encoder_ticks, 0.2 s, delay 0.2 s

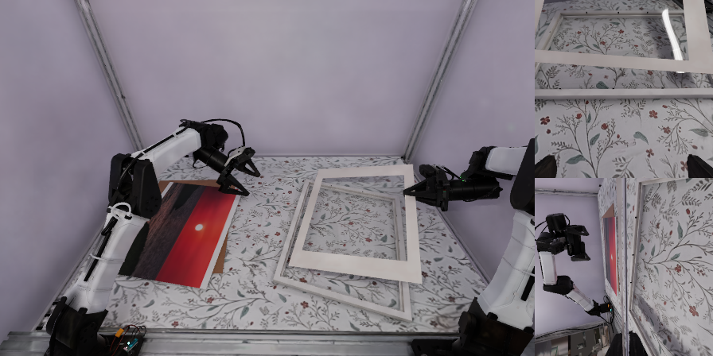R joints -23 117 83 -79 -69 -26, 361 -380 149, 25 91 -32, -4 -32 -95, 3. L joints -22 149 143 -77 60 81, 421 73 138, -27 -82 -50, -95 31 1, 89. Camera -179 3 650, 77 2 -63, 2 -100 -2
1788,3378,2997,1145,1258,1748,3,1799,3739,3671,1168,2728,2969,89

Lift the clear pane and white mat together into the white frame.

1787,3377,2971,1107,1253,1735,0,1800,3735,3672,1168,2726,2972,89
